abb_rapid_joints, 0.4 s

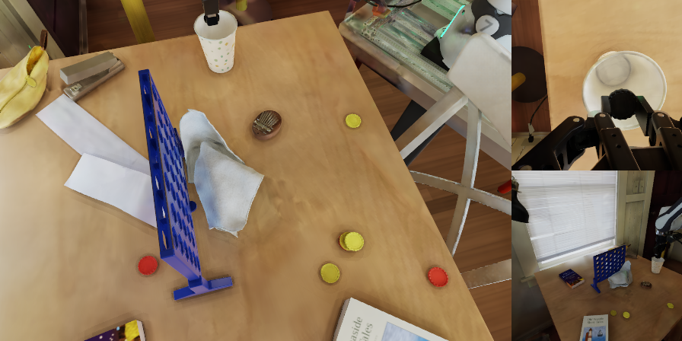R joints -39 16 -7 -125 2 141 -17, 393 -397 134, -1 1 -100, 49 87 0, 30. Camera 714 81 587, -30 -32 -90, -73 68 -1
MoveAbsJ [-38.8,16.3,-6.6,-124.8,2.5,141.2,-16.9], vmax, fine, tool0;
g_MoveTo 30.3;

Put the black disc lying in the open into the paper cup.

MoveAbsJ [-38.5,18.8,-6.4,-127.0,3.0,146.6,-17.0], vmax, fine, tool0;
g_MoveTo 0.0;
